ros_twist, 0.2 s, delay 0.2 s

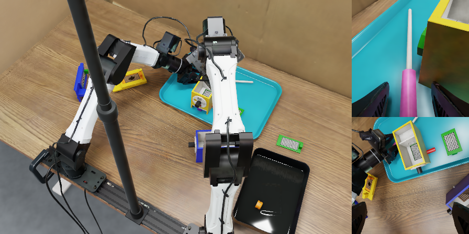R 369 -17 287, 38 26 -89, -30 -87 -38, 89. L 557 92 34, 40 -75 -52, -88 -47 0, 47. Camera -259 -285 1067, 48 29 -83, 51 -86 -1

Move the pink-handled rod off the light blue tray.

right_twist: {linear: {x: 0.000, y: 0.000, z: 0.000}, angular: {x: 0.00, y: 0.00, z: 0.00}}
right_gripper: {position: 0.090}
left_twist: {linear: {x: 0.000, y: 0.004, z: -0.004}, angular: {x: 0.00, y: 0.00, z: 0.00}}
left_gripper: {position: 0.005}
